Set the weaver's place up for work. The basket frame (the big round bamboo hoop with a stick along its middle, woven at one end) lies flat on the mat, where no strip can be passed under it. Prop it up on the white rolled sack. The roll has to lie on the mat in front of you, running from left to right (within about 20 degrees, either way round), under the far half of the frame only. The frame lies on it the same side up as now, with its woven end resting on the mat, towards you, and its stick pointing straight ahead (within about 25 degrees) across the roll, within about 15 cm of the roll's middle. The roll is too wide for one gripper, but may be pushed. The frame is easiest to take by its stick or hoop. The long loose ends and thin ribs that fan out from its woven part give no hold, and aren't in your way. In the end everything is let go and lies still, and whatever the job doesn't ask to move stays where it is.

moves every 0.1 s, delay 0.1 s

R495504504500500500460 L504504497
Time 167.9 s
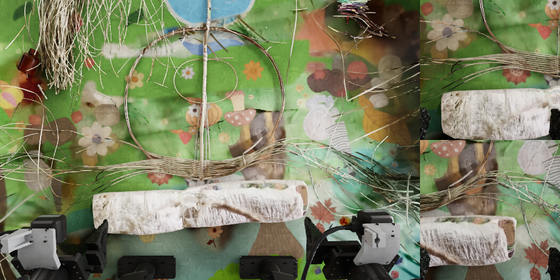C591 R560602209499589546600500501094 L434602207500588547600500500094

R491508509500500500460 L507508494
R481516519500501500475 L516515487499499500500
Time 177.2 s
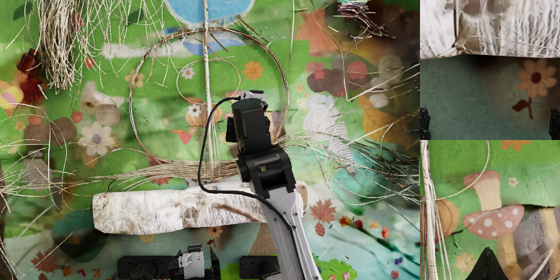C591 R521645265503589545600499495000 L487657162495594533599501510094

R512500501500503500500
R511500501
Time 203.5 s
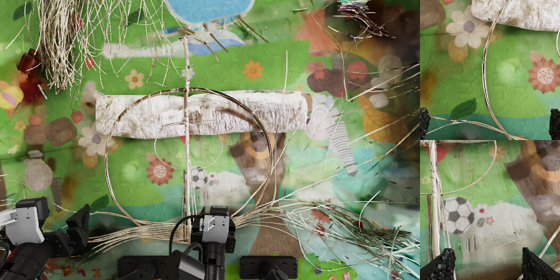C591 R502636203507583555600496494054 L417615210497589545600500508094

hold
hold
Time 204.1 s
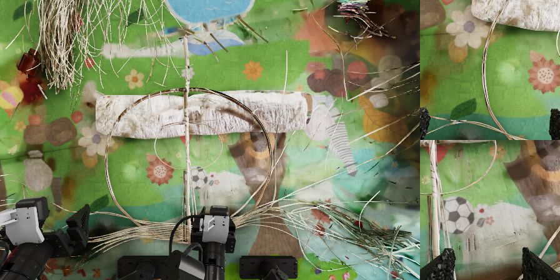C591 R502636203507583555600496494054 L417615210497589545600500508094

hold
hold
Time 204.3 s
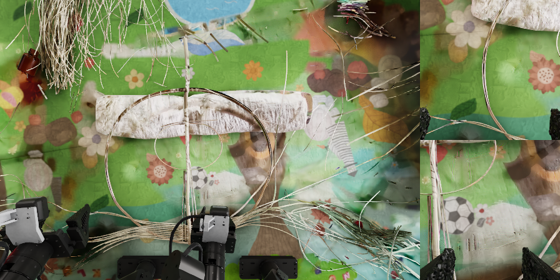C591 R502636203507583555600496494054 L417615210497589545600500508094

hold
hold
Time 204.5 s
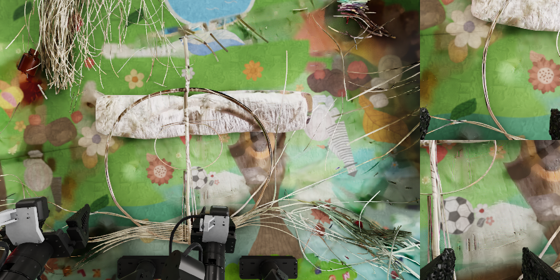C591 R502636203507583555600496494054 L417615210497589545600500508094

done
